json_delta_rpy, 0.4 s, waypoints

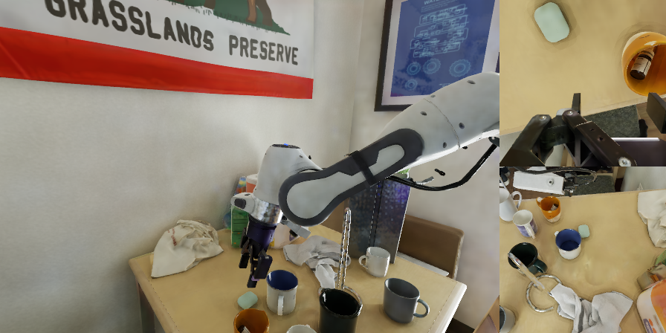R 691 242 173, 15 19 -97, -94 33 -8, 67. Camera 257 577 573, 77 -60 -21, -61 -79 2

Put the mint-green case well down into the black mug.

{"arm": {"position": {"x": 51.8, "y": -14.6, "z": -40.0}, "rotation": {"roll": -16.1, "pitch": 4.9, "yaw": 13.3}}}
